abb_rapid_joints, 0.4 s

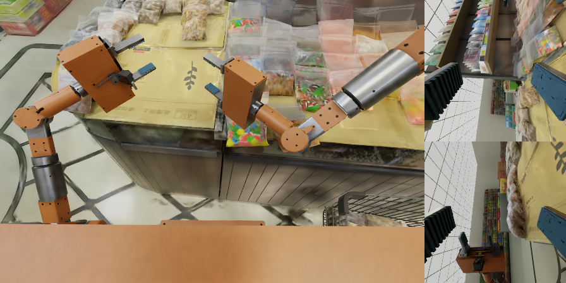R joints 8 92 -42 -112 -21 77 -137, 510 9 207, 73 68 0, 0 0 -100, 88. L joints -102 -91 87 -122 113 -62 -47, 512 174 263, 62 -78 10, 6 -8 -99, 73. Torso joints 100. Base. Camera 63 0 575, 53 0 -85, 1 -100 0
T_ROB_R: MoveAbsJ [8.4,92.1,-41.8,-112.2,-21.5,76.5,-136.7], vmax, fine, tool0;
T_ROB_R: g_MoveTo 88.0;
T_ROB_L: MoveAbsJ [-102.0,-91.5,86.8,-121.7,113.1,-61.9,-46.9], vmax, fine, tool0;
T_ROB_L: g_MoveTo 72.6;
Set_torso [100.0];
Set_base [0.0,0.0,0.0];

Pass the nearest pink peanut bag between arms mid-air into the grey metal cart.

T_ROB_R: MoveAbsJ [7.7,93.5,-40.0,-111.6,-20.6,76.7,-138.5], vmax, fine, tool0;
T_ROB_R: g_MoveTo 87.2;
T_ROB_L: g_MoveTo 71.6;
